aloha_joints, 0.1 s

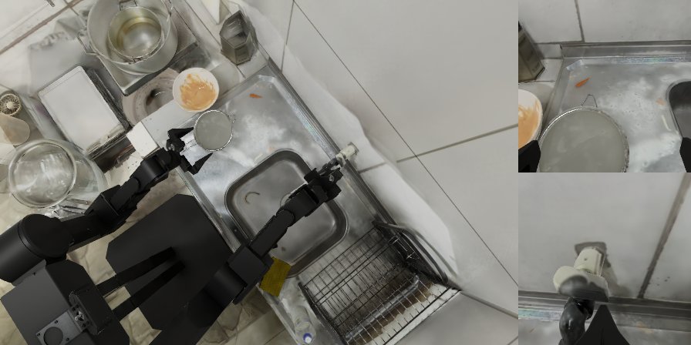R joints -52 -6 12 -50 -3 -9 37, 741 -83 341, 91 7 -42, 8 -100 0, 0. L joints 3 -6 3 119 5 0 -54, 448 243 315, 93 3 -37, 2 -100 -2, 100. Camera 489 -26 1287, 6 8 -99, 81 -58 0
[0.061, -0.102, 0.054, 2.072, 0.092, 0.008, -0.947, 1.00, -0.905, -0.112, 0.208, -0.876, -0.058, -0.157, 0.650, 0.00]

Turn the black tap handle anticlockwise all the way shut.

[0.058, -0.097, 0.050, 2.072, 0.086, 0.009, -0.944, 0.99, -0.940, -0.119, 0.206, -0.816, -0.064, -0.155, 0.626, 0.01]
